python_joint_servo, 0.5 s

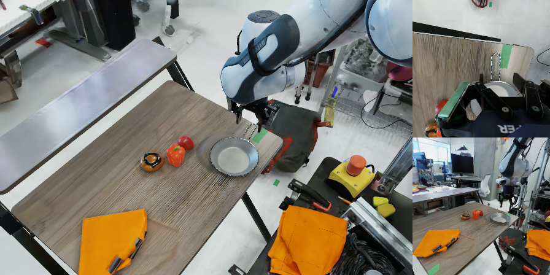R joints -14 38 -7 -113 9 151 -127, 564 -223 64, 0 0 -100, -99 -17 0, 62. Camera 233 384 830, 40 -50 -77, -78 -63 0
arm.servo_j([-0.243, 0.659, -0.127, -1.972, 0.151, 2.629, -2.214])
arm.gripper.move(0.062)

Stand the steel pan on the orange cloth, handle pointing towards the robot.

arm.servo_j([-0.257, 0.725, -0.112, -1.943, 0.158, 2.668, -2.223])
